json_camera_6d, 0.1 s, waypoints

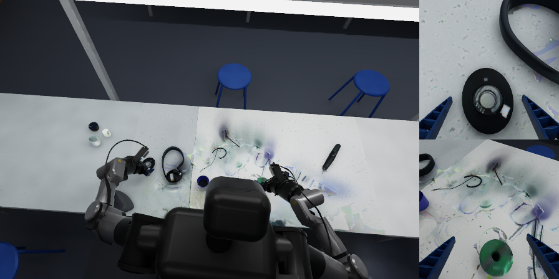R 271 182 1223, -40 -23 89, 85 -45 27, 101. L -354 140 1387, 34 -1 94, 79 55 -28, 97. Camera 1309, 2 -49 -87
{"right": {"position": [0.271, 0.182, 1.223], "rotation": [-0.336, -0.864, -0.374, 0.851, -0.449, 0.273], "gripper": 0.101}, "left": {"position": [-0.354, 0.140, 1.387], "rotation": [0.513, -0.837, -0.187, 0.790, 0.547, -0.278], "gripper": 0.097}}

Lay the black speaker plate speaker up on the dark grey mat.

{"right": {"position": [0.271, 0.182, 1.223], "rotation": [-0.331, -0.865, -0.376, 0.853, -0.445, 0.273], "gripper": 0.101}, "left": {"position": [-0.353, 0.145, 1.397], "rotation": [0.510, -0.839, -0.188, 0.790, 0.544, -0.283], "gripper": 0.057}}
